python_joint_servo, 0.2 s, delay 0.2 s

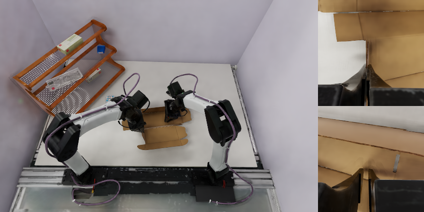R joints 27 109 69 -31 -14 21, 308 -86 19, 16 35 -92, 17 -93 -32, 11. L joints -43 93 65 -45 3 -59, 212 44 85, 17 -26 -95, 24 -93 29, 1. Camera -184 1 969, 52 -4 -85, 0 -100 5
right.servo_j([0.479, 1.907, 1.199, -0.550, -0.241, 0.365])
right.gripper.move(0.011)
left.servo_j([-0.754, 1.623, 1.140, -0.786, 0.058, -1.035])
left.gripper.move(0.001)

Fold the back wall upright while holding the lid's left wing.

right.servo_j([0.478, 1.940, 1.192, -0.547, -0.235, 0.352])
right.gripper.move(0.010)
left.servo_j([-0.756, 1.626, 1.137, -0.745, 0.066, -1.059])
left.gripper.move(0.000)
